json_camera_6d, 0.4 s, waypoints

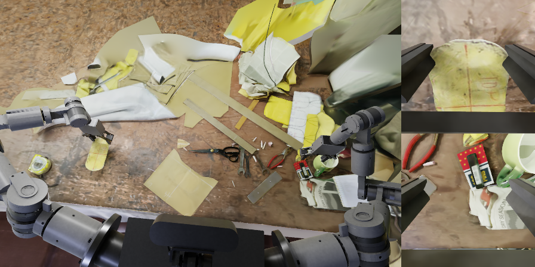R 496 113 1161, -1 42 91, 100 9 -3, 74. L -485 35 1282, -3 43 90, 98 18 -5, 68. Camera 1257, 2 -42 -91
{"right": {"position": [0.496, 0.113, 1.161], "rotation": [0.097, -0.903, 0.419, 0.995, 0.094, -0.030], "gripper": 0.074}, "left": {"position": [-0.485, 0.035, 1.282], "rotation": [0.182, -0.885, 0.428, 0.983, 0.176, -0.054], "gripper": 0.068}}

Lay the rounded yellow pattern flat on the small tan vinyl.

{"right": {"position": [0.496, 0.113, 1.161], "rotation": [0.098, -0.903, 0.419, 0.995, 0.095, -0.029], "gripper": 0.074}, "left": {"position": [-0.440, 0.018, 1.215], "rotation": [0.318, -0.856, 0.409, 0.948, 0.299, -0.110], "gripper": 0.064}}
